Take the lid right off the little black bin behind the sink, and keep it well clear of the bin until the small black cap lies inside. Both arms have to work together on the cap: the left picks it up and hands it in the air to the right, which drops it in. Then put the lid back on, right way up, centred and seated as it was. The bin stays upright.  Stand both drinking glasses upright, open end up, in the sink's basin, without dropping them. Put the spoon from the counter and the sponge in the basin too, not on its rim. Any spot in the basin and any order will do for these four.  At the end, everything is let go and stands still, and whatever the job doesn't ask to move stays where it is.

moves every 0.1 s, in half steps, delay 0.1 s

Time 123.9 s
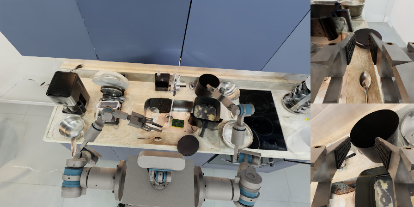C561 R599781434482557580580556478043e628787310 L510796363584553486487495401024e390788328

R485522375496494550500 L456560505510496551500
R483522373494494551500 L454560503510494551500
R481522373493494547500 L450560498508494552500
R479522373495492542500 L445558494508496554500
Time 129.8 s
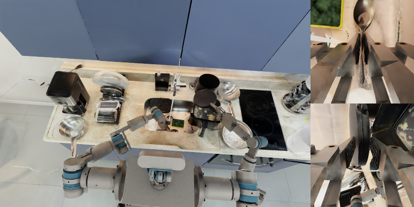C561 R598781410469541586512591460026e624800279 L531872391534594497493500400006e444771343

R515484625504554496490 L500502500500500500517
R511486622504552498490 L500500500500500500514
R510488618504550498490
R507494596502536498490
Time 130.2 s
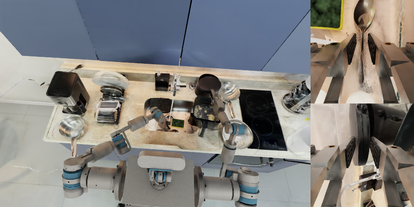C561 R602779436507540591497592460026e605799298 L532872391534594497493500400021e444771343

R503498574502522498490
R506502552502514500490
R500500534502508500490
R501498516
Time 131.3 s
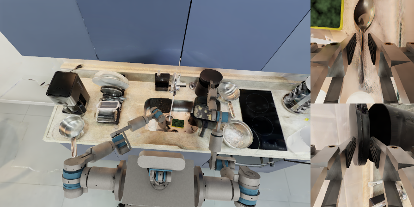C561 R603781449518540590492592461026e593795308 L532871391535594498493500400021e443771344

R501524508 L484450501
R500530504 L480428501
R500526496 L476420502
R497516490 L476416502
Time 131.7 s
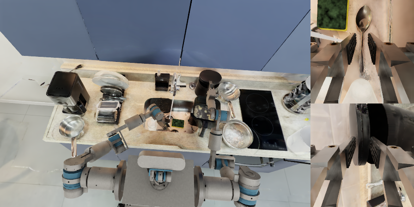C561 R603786450519542589491591459026e593795308 L528856391535594498493500400021e437772345

R497510488 L476416502
R497506486502500500490 L476416502
R497508488508500499490 L474418496
R499514492510500497490 L473420490
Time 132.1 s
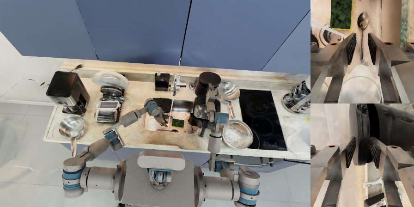C561 R602787448519539590491592462026e593797304 L523838391535594498493500400021e431770349

R499516492510500497490 L471422484
R500514494510498497490 L469422480e469480518
R500516494508498497490 L470424476e469480518
R500516494506500498490 L470428476
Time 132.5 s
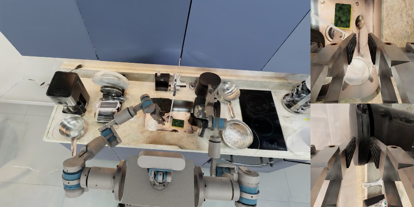C561 R602790447519532593493595468026e594801296 L517821386535594498493500400021e426767352

R498514496504500498490 L479448483
R500514498504500500490 L485468489
R500512500506500500490 L494484494
R502514500
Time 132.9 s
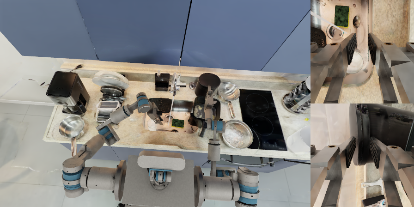C561 R602793446519528594494596472026e594802292 L514813384535594498493500400021e423765353

R502514502504500498490
R500512502506500498490
R500508500
hold
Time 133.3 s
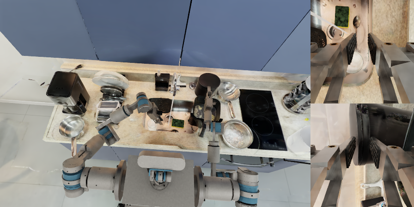C561 R602795447520526595495597475026e595803289 L514813384535594498493500400021e423765354

hold
hold
R500500500500500500520
R500500498500500500520
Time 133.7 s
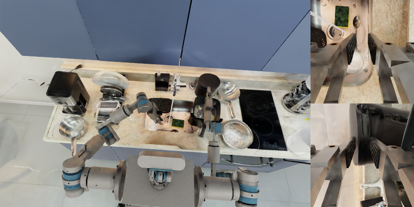C561 R602795447520525595495597475030e595803289 L514813384535594498493500400021e423765354

R497500488500500500515
R494500478
R492500467
R491498457
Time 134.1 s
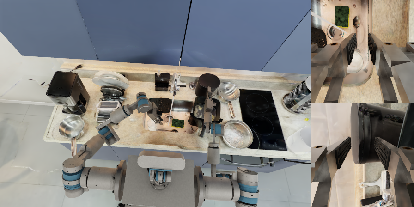C561 R602795443520525595495597476043e594804286 L514813384535594498493500400021e423765354

R490484443
R487470433
R488476449
R492484467
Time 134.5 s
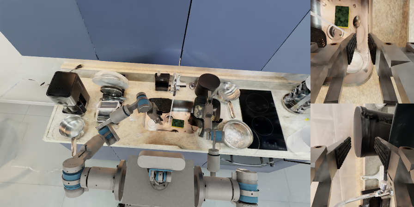C561 R599789430520524595495597476043e593805278 L514813384535594498493500400021e423765354

R497494484
hold
hold
hold
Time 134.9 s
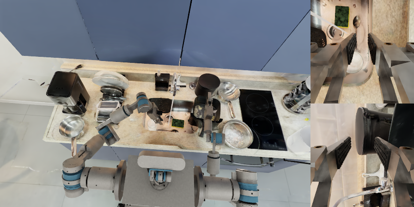C561 R598788428520525595495597476043e592805276 L514813384535594498493500400021e423765354

hold
hold
hold
hold
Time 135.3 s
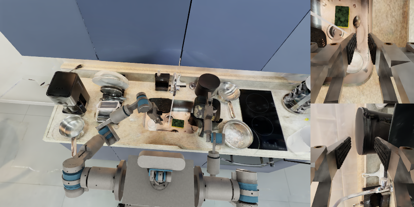C561 R598788428520525595495597476043e592805276 L514813384535594498493500400021e423765354

hold
hold
hold
hold
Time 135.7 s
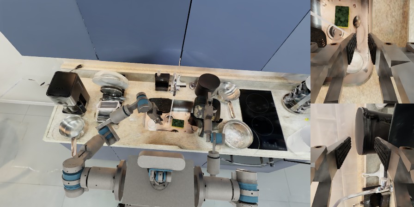C561 R598788428520525595495597476043e592805276 L514813384535594498493500400021e423765354

hold
hold
hold
hold
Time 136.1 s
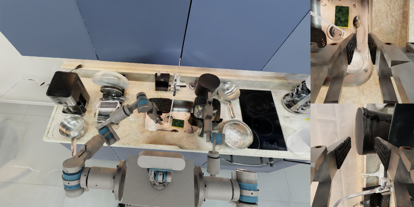C561 R598788428520525595495597476043e592805276 L514813384535594498493500400021e423765354

done
